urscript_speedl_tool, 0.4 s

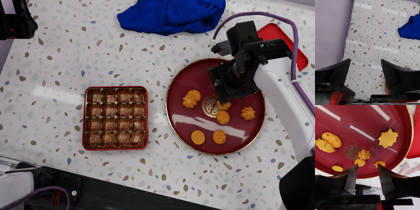R 219 678 171, 0 100 5, 94 -2 34, 57. L -336 515 309, 1 72 70, 100 0 -1, 89. Camera 735, 1 98 21, 100 -1 0

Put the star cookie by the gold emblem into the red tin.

speedl(in_tool([-0.001, 0.000, 0.005, 0.00, 0.00, 0.00]), a=5) # right
rq_move(88) # right
speedl(in_tool([0.000, 0.000, 0.000, 0.00, 0.00, 0.00]), a=5) # left
rq_move(0) # left
